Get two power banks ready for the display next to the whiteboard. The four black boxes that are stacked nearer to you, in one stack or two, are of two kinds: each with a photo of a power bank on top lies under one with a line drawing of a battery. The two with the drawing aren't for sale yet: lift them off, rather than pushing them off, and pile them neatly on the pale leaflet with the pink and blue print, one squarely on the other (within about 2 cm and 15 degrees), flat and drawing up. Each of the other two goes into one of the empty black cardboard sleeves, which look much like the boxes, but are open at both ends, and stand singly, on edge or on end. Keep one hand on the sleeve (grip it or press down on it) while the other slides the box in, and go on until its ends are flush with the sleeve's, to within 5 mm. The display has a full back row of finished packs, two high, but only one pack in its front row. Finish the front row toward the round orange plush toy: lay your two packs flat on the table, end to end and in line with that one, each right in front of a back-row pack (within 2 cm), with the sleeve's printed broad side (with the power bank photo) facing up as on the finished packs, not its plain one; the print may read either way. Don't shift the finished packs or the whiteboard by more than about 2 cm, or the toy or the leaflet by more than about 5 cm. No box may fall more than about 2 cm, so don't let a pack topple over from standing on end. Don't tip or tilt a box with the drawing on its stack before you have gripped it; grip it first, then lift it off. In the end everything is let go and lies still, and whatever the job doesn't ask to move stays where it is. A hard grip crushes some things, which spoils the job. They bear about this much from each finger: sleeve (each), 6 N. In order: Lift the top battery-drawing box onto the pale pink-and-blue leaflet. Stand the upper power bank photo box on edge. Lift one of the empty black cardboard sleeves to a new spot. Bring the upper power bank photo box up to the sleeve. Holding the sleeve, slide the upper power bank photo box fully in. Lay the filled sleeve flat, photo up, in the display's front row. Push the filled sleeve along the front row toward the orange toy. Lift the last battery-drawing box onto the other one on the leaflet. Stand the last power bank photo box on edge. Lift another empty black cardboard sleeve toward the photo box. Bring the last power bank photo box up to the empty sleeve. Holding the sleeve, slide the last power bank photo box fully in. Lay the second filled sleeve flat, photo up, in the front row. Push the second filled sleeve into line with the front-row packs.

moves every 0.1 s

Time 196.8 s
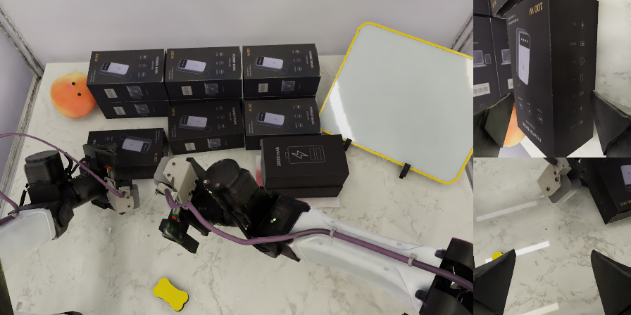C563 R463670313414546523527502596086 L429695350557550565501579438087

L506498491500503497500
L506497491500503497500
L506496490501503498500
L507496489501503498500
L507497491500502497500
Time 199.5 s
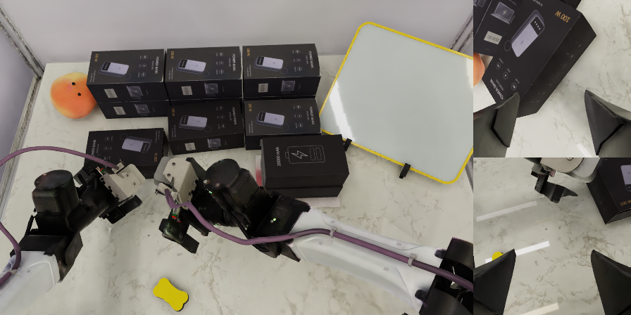C563 R463670313414546523527502596086 L432689339533549581566549443073

L488514499485446471500
L489516502485447472500
L489517505485447472500
L490514512488450474500
L493510518491453476500
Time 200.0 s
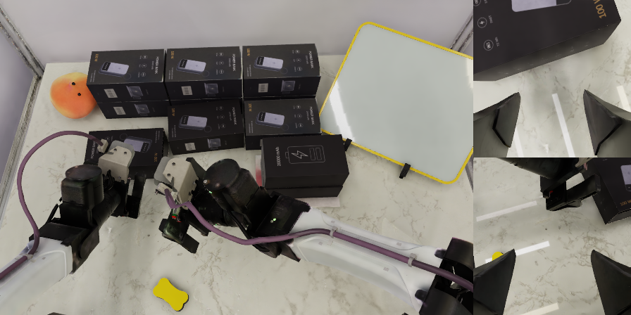C563 R463670313414546523527502596086 L432697339507562578597512481072

L494508522496466482500
L496507526500477489500
L495506528502488495500
L495503534504493500500
L494497540506496501500
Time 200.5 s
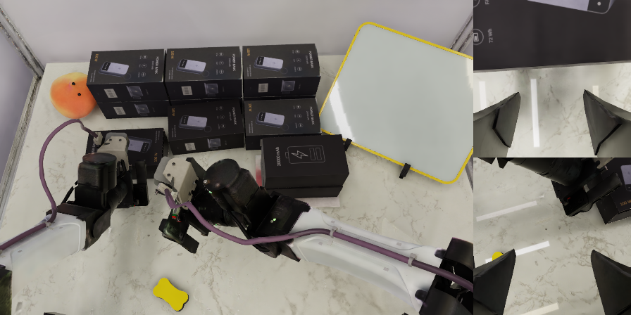C563 R463670313414546523527502596086 L432704343500569572600500500072

L494493543506497502500
L493491544506498502500
L493490545505499502500
L493490545505500502500
L493489549506500502500
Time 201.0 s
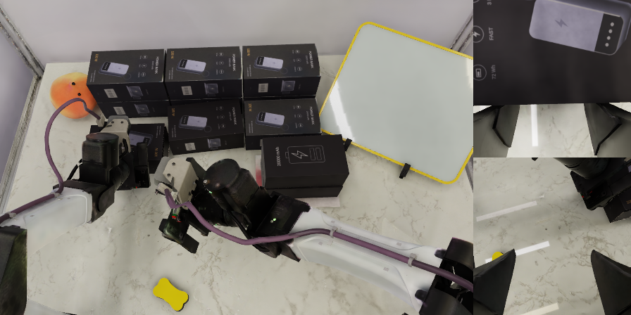C563 R463670313414546523527502596086 L432705353499570571600500502071

L493489546508500502500
L493489543509499502500
L494490534509499503500
L493491530509498503500
L493491527509498503500
